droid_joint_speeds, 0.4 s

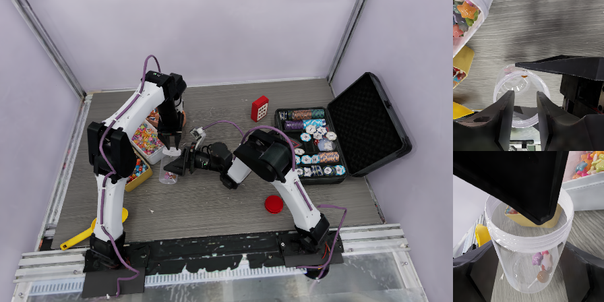R joints 45 130 53 77 -27 44, 290 136 78, 29 96 2, 68 -20 -70, 64. L joints -26 129 123 -87 1 -21, 341 123 122, -6 1 -100, -8 -100 0, 27. Camera -194 -40 894, 54 -2 -84, -7 -100 -2

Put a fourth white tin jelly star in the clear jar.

[0.00, 0.00, 0.00, 0.00, 0.00, 0.00, 0.75, 0.00, 0.00, 0.21, 0.05, -0.11, 0.00, 0.71]
